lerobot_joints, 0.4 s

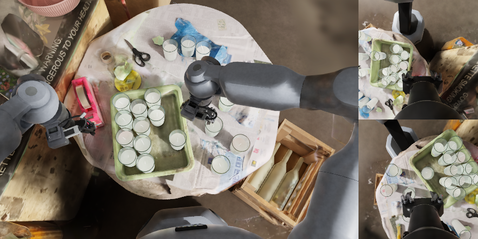R joints -138 -65 90 92 12 -3 -68, 463 -78 137, 0 0 -100, 52 85 0, 81. L joints 116 24 -76 -108 3 -37 69, 404 314 211, 0 0 -100, -25 97 0, 77. Camera 130 19 1038, 35 -3 -94, -10 -100 0
{"right_j1.pos": -138.0, "right_j2.pos": -65.0, "right_j3.pos": 90.3, "right_j4.pos": 92.5, "right_j5.pos": 12.4, "right_j6.pos": -3.0, "right_j7.pos": -68.3, "right_grip.pos": 90, "left_j1.pos": 115.6, "left_j2.pos": 24.2, "left_j3.pos": -76.5, "left_j4.pos": -108.0, "left_j5.pos": 2.6, "left_j6.pos": -37.4, "left_j7.pos": 69.4, "left_grip.pos": 86}

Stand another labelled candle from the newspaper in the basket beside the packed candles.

{"right_j1.pos": -138.2, "right_j2.pos": -59.3, "right_j3.pos": 86.2, "right_j4.pos": 81.5, "right_j5.pos": 10.3, "right_j6.pos": 10.7, "right_j7.pos": -67.1, "right_grip.pos": 93, "left_j1.pos": 115.6, "left_j2.pos": 24.2, "left_j3.pos": -76.5, "left_j4.pos": -108.0, "left_j5.pos": 2.6, "left_j6.pos": -37.4, "left_j7.pos": 69.4, "left_grip.pos": 85}
